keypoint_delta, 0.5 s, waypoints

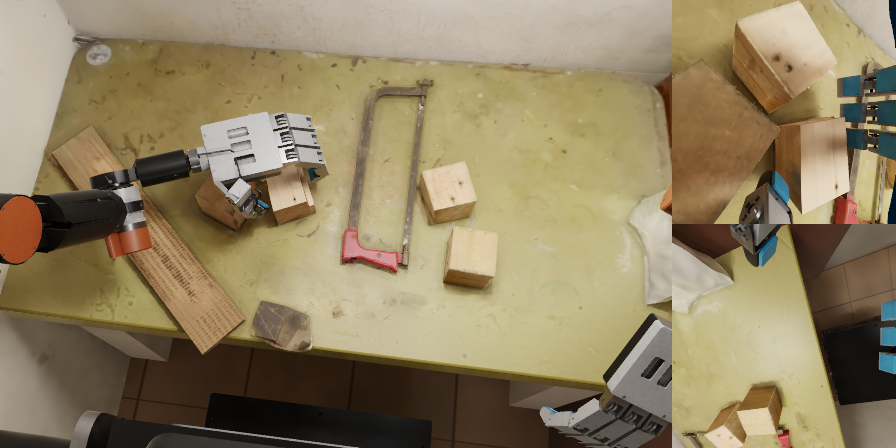R 450 1015 156, 7 84 55, 87 -32 38, 141, tips -102 -34 150, -164 -200 127, -135 -219 125, -105 -236 123. L -107 1105 488, 0 100 9, 69 -7 72, 83, tips -103 52 142, -124 154 144, -94 168 143, -62 177 139. Camera 1167, 0 93 36, 100 0 0

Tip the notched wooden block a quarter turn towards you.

R500500500496501498504499502r500500500 L502499501478503475525498525t503504498i509485499m511481498r524454481
